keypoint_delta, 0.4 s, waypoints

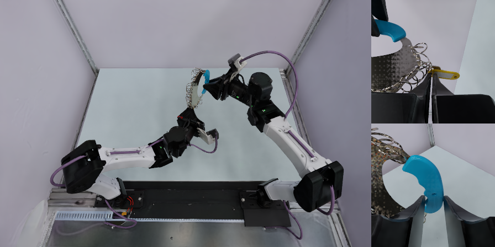R 79 599 536, -78 2 62, 62 15 77, 27. L 16 690 485, 49 1 87, 14 99 -9, 2. Camera 952, -1 85 52, 100 1 0

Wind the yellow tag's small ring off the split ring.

R503495509518505522485496480 L500500500496498501497507501
